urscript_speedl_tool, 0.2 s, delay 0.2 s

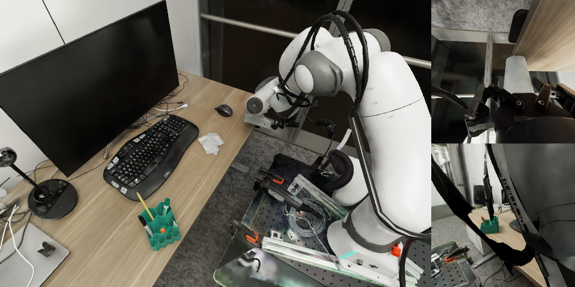R 262 773 955, 32 58 75, -92 0 39, 88. Camera 837, 0 76 65, 100 0 0

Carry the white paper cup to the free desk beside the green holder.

speedl(in_tool([0.001, 0.000, 0.022, 0.00, 0.00, 0.00]), a=5)
rq_move(1)
